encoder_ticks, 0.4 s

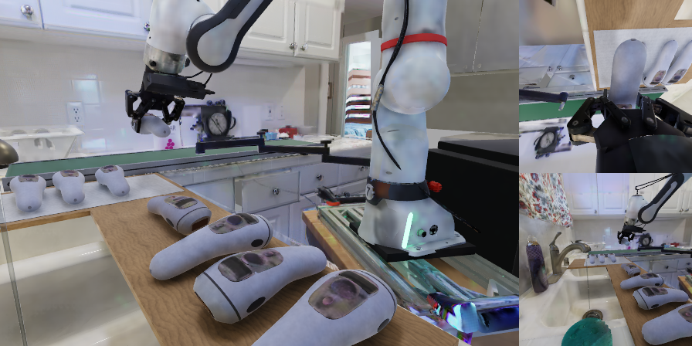R joints -22 -1 -1 -134 -32 155 69, 548 -252 169, 29 -37 -88, 89 44 11, 61. Camera 400 591 237, -16 -96 -22, -99 17 0
1797,2042,2037,527,1688,3812,2828,61

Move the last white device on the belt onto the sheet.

1794,2088,2027,537,1653,3847,2856,51
